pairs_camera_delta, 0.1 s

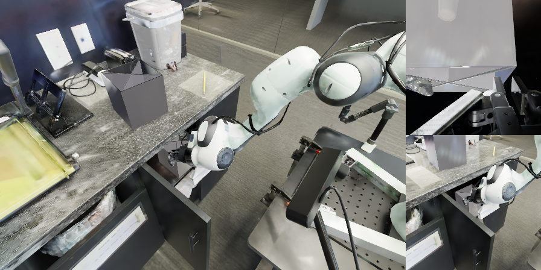R -132 78 946, -58 2 81, -67 54 -50, 13. Camera 909, 0 -69 -72

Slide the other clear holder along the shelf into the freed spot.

position x=-6 y=+2 z=+7 rotation rx=-0.2 ry=-0.9 rz=+0.8 grip=-1
